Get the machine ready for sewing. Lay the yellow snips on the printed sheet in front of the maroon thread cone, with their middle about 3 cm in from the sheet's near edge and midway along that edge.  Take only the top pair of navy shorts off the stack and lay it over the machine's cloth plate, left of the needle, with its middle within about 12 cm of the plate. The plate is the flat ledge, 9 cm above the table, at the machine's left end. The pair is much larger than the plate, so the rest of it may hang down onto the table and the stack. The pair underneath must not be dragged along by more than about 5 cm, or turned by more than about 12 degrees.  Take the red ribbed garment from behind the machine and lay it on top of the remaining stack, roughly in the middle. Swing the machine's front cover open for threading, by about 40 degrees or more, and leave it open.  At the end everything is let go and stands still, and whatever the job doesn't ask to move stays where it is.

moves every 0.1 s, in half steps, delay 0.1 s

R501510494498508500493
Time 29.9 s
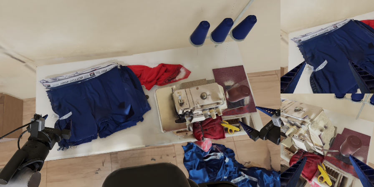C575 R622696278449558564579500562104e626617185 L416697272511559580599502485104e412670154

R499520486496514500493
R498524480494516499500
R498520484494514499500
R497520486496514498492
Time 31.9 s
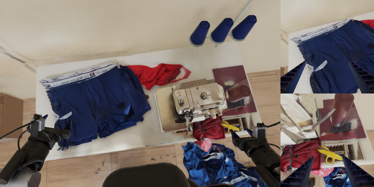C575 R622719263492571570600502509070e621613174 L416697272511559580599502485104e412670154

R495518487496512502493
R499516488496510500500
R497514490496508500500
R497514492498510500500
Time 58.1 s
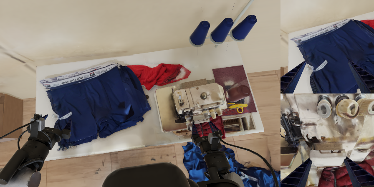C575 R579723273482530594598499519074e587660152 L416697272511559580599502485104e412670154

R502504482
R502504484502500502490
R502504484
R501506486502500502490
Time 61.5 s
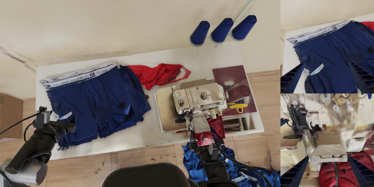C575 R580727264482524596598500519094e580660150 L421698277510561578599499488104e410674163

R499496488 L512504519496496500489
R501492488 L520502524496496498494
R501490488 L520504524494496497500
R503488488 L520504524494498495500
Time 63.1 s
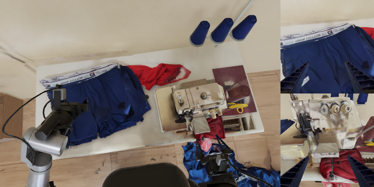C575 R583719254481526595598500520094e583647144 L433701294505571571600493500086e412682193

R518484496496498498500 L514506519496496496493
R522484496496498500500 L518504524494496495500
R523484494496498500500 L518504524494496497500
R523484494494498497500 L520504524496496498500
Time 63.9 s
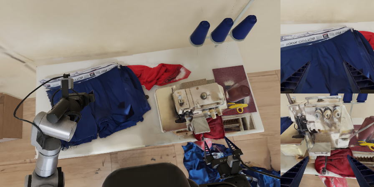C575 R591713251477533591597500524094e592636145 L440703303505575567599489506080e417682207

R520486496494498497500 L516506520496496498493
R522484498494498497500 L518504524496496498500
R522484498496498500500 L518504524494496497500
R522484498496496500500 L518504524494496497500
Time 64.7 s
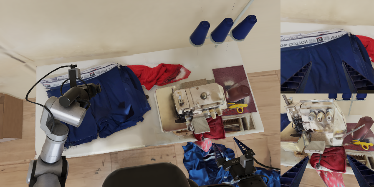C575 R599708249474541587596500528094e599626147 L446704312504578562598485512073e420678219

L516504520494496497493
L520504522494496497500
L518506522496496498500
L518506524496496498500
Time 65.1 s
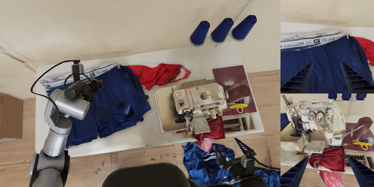C575 R600707249474541587596500528094e599625148 L449705316503580560598484515067e423676224

L518504524494496497500e507482529
L518502524494496497500e505478531
L510502517
L512504517496498498493
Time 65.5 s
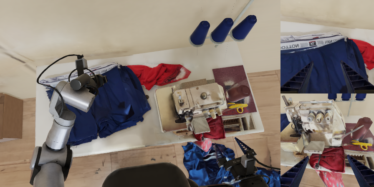C575 R600707249474541588596500528094e599625148 L453706321503582557597483519067e425673230

L518506520496496498493
L520504522496496498500
L520504522496496498500
L518504524496496498500
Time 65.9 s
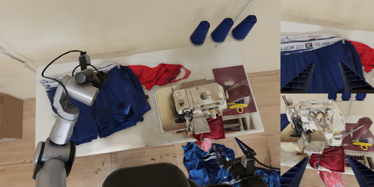C575 R600707249474541588596500528094e599625148 L456707324503584555596482522060e428671234

L518506524494496497500
L516504524494496497500e512476525
L514502517e504480518
L513506515498498500491
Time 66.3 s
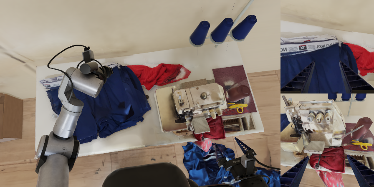C575 R600707249474541588596500528094e599625148 L460708329504585552595481525060e432667239

L517514516496496498491
L521514516496496498495
L519514516496496498500
L519514516
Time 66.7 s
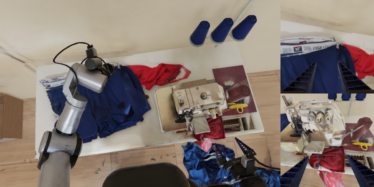C575 R600707249474541588596500528094e599625148 L463710332504587550594480527051e435665242

L519514516496498498500
L519512516496496498500e512476519
L515508512e506478517
L507512509498500502490
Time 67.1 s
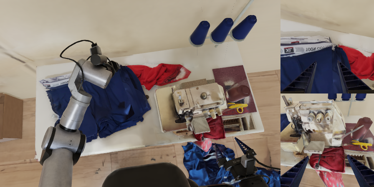C575 R600707249474541588596500528094e599625148 L467713335504588548593479530051e439662245

L509514507496498500490
L516514506498498500495
L514512503
L510512503498500500500
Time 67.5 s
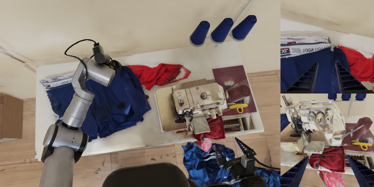C575 R600707249474541588596500528094e599625148 L469715337504588547593480531042e441660247

L508510505e501486508
L510508505e497486508
L504508504500498500500
L504506502
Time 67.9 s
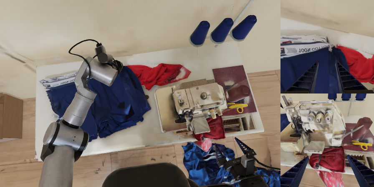C575 R600707249474541588596500528094e599625148 L471717338504589546593479532042e442658248

L506506503
L508506503
L508506501498500500500
L506504503e501486508
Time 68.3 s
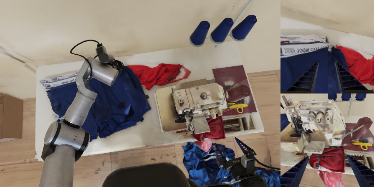C575 R600707249474541588596500528094e599625148 L472719338504589546592479533042e443658248

L506504503e497486508
L498504504
L502506502
L506504503
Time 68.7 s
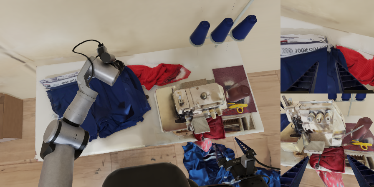C575 R600707249474541588596500528094e599625148 L472720338504589545592479533042e443656249

L508504501498498500500
L506504503
L506504503
L504504502
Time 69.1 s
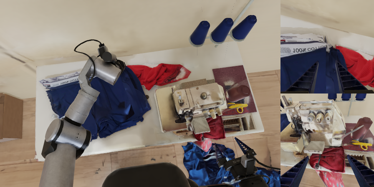C575 R600707249474541588596500528094e599625148 L474721339504589545592479534042e445655250

L504502502
Le494492503
Le492494503
L494500501
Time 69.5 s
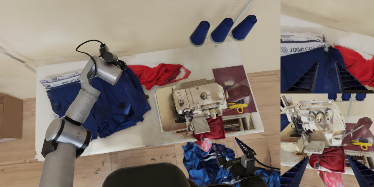C575 R600707249474541588596500528094e599625148 L475721339504589544592479534042e445655250

hold
hold
hold
hold
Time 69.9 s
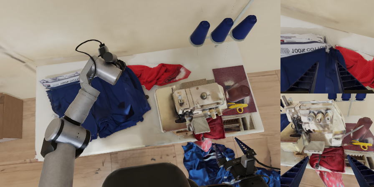C575 R600707249474541588596500528094e599625148 L474721339504589545592479534042e445655250

hold
hold
hold
L500502502
L500506504
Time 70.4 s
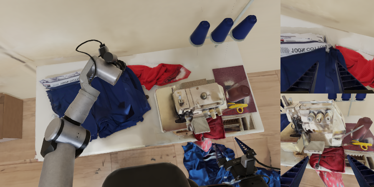C575 R600707249474541588596500528094e599625148 L474721339504589545592479534042e445655250

L500512502
L502512500
L502510502
L502510502
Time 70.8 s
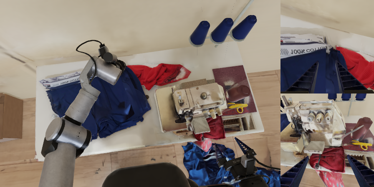C575 R600707249474541588596500528094e599625148 L474723340503589545592479534042e446654250

L502510502
L502510502
L502510502
L502512500e498492504
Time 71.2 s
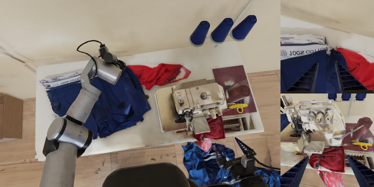C575 R600707249474541588596500528094e599625148 L474725340503589545592479534042e447654251

L500512500e498490504
L492508503
L498510502
L500510502
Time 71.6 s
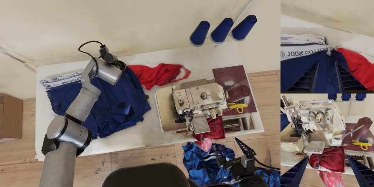C575 R600707249474541588596500528094e599625148 L473727341503589545592479534042e447653251

L502508500
L502508500
L502510498
L502510498
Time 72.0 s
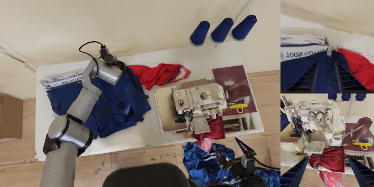C575 R600707249474541588596500528094e599625148 L474728341504589545592479534042e448653251

L500512498
L500512498
L500510498
L500500500
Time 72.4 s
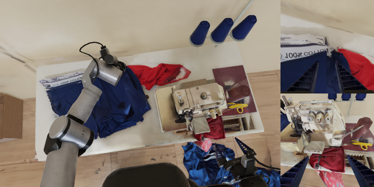C575 R600707249474541588596500528094e599625148 L474729341504589545592479534042e449653251

L500500500
hold
L500504498
L500508498500500500460
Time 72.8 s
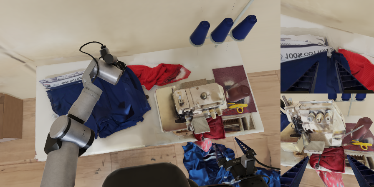C575 R600707249474541588596500528094e599625148 L473729341503589545592479534041e449653251

L500510498500500500460
L500508498500500500475
L500506498500500500492
L500504498500500500493
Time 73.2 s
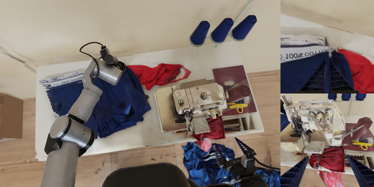C575 R600707249474541588596500528094e599625148 L474730341504589545592479534009e449653251

L500504498500500500493
hold
L498504498
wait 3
L502474500
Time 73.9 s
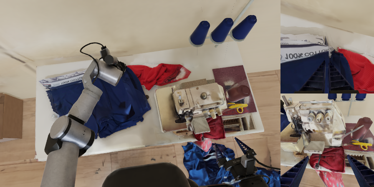C575 R600707249474541588596500528094e599625148 L474730341504589545592479534009e449653251

L506446501
L531422493503504492493
L556410481506508484493
L563430472506510480493
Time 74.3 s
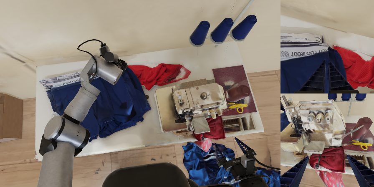C575 R600707249474541588596500528094e599625148 L477720339507589545591476533009e444653251

L561450470506510480493
L557460467506510480493
L538472482505508486493
L538474482505506488493
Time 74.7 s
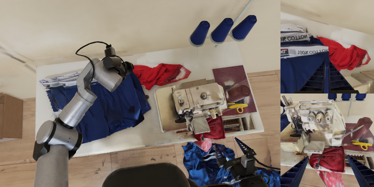C575 R600707249474541588596500528094e599625148 L489710333521586547589463526009e437656248

L551470475504506484493
L561464470506508480493
L538476482503506488493
L542484484503506488493
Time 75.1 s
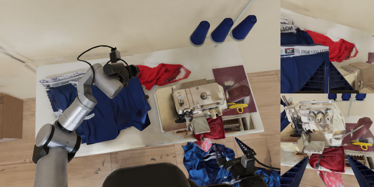C575 R600707249474541588596500528094e599625148 L498706328532582548586454521009e436660246

L558482480505506486493
L563484476503506486493
L562490480503506486493
L566496480503504486493
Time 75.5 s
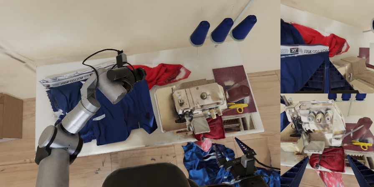C575 R600707249474541588596500528094e599625148 L509703324541577549582446517009e437662244

L558500482503504490493
L560502482503504490493
L566504482503502490493
L560502482503504490493e512500501
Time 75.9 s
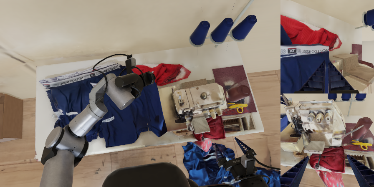C575 R600707249474541588596500528094e599625148 L521704320547573549578439515009e441666243

L556508483503504490493e508498503
L560516486505504492493
L545512488503504494493
L523524494
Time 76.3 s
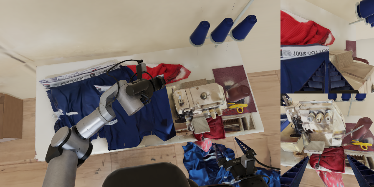C575 R600707249474541588596500528094e599625148 L533706316553569549574434512009e445667242

L516540502e506500501
L524544500e512496505
L522534502
L516518504
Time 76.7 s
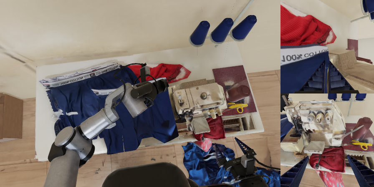C575 R600707249474541588596500528094e599625148 L537714316554569549574434512009e447667242

L520506504
L523500506e513480515
L526498505e510476519
L512498505
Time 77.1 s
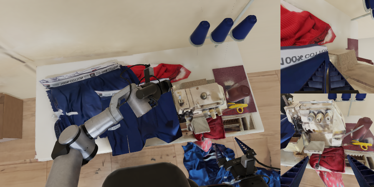C575 R600707249474541588596500528094e599625148 L542716316554568549574433512009e451666243

L510498505
L514496503
L514496501e505482513
L514496503e501478514
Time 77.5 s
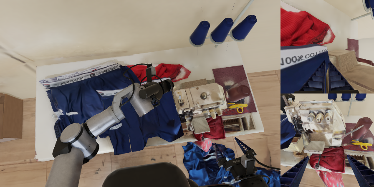C575 R600707249474541588596500528094e599625148 L544717317554569549574434512009e452664245

L510498505
L510498505
L510498503
L506496501
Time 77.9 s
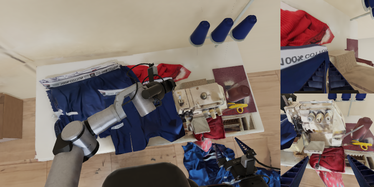C575 R600707249474541588596500528094e599625148 L545717318554569549574434512009e453662246

L504496500e497488508
L504496500e497488508
L500496502
hold
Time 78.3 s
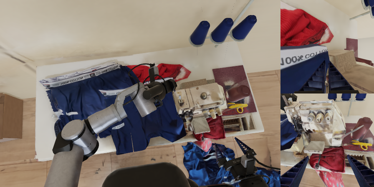C575 R600707249474541588596500528094e599625148 L546717317554569549574434511009e454660247

hold
hold
hold
hold
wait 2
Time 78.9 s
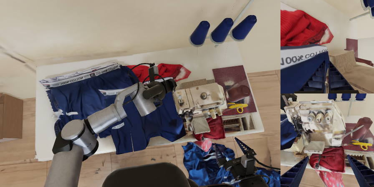C575 R600707249474541588596500528094e599625148 L546716318554568549574434511009e454660247

L502500500500500498517
L502500500500500498516
L500502500500500500511
hold
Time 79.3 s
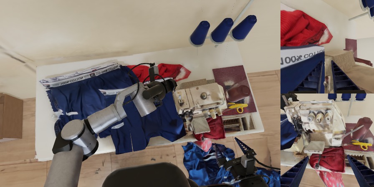C575 R600707249474541588596500528094e599625148 L546716318555568549573433511023e454660247

hold
hold
L486482501
L474460503
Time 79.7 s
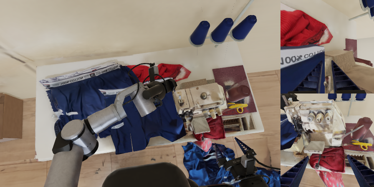C575 R600707249474541588596500528094e599625148 L546716318554568549574433511024e452660247

L461448504
L458446498
L447462489500500498506
L442474478500500498506
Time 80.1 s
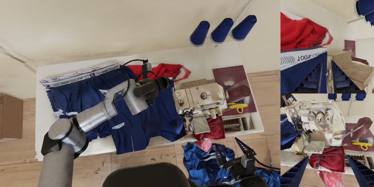C575 R600707249474541588596500528094e599625148 L537707317554568549574434511025e443658248

L444482476
L446484477500500500505
L440486476500500502505
L436486476
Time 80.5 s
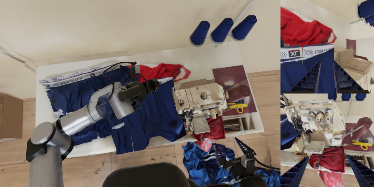C575 R600707249474541588596500528094e599625148 L524704313553569549574434512032e430657245

L465490487
L463498486497502506500
L446500481495502512500
L429500483497500514500
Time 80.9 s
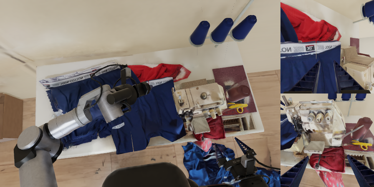C575 R600707249474541588596500528094e599625148 L513704309551572547577437513034e422656242

L438504480496502516505
L438514480494502520505e477492490
L439514482494504520500e483494492
L439514484492502519500
